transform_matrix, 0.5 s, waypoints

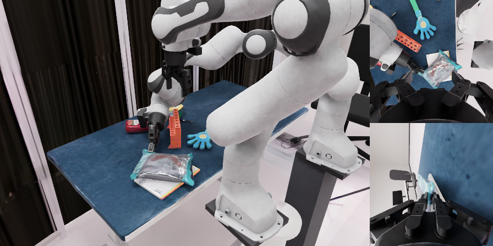R 388 341 60, -67 62 -41, 29 -30 -91, 11. L 327 257 310, 0 0 -100, -100 0 0, 85. Camera -463 809 735, 69 -52 -50, -60 -80 0
right matrix: 0.689 0.288 -0.665 0.388 0.724 -0.296 0.622 0.341 -0.018 -0.911 -0.413 0.060; gripper: 0.011
left matrix: 0.004 -1.000 0.002 0.327 -1.000 -0.004 0.001 0.257 -0.001 -0.002 -1.000 0.310; gripper: 0.085

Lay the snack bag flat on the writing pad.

right matrix: 0.680 0.294 -0.671 0.383 0.733 -0.278 0.621 0.347 -0.004 -0.915 -0.405 0.050; gripper: 0.000
